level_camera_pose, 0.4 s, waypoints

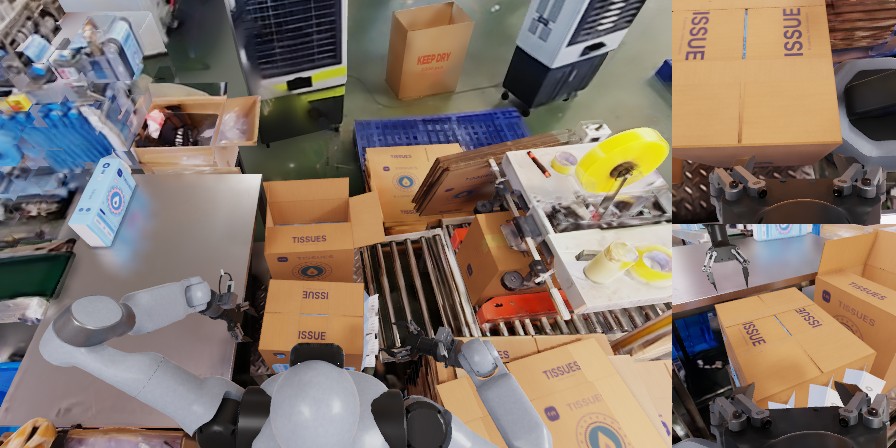R 146 1180 390, -74 55 39, 47 0 88, 89. L -295 1257 444, 42 91 -3, -6 0 -100, 89. Camera 1619, -1 82 57, 100 1 0
R537795347426555539547500588089 L426814361542591497494500400089

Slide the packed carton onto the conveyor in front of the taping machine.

R536807344428555542553505585090 L428824361542591497495499400090
